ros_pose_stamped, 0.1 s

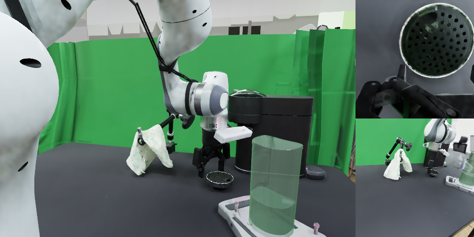R 627 -119 34, -1 0 -100, -81 58 1, 83. Camera -127 -261 388, 92 33 -20, 33 -94 0
pose: {position: {x: 0.6273, y: -0.1190, z: 0.0343}, orientation: {x: 0.456, y: -0.890, z: -0.003, w: 0.003}}
gripper: {position: 0.0834}

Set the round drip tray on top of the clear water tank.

pose: {position: {x: 0.6291, y: -0.1276, z: 0.0196}, orientation: {x: 0.458, y: -0.889, z: 0.003, w: -0.006}}
gripper: {position: 0.0838}
